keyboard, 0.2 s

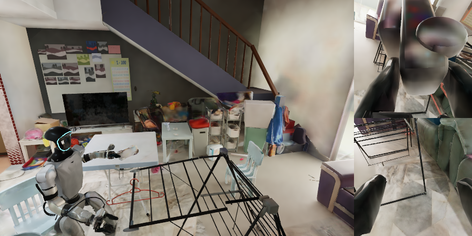R -371 891 783, 95 31 -6, -9 10 -99, 72. L -458 736 1283, 99 -5 -15, -15 -37 -92, 38. Camera 907, 0 31 95, 100 0 0

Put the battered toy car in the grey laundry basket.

L> d21 r11 s55 i1 e10 l3 x38
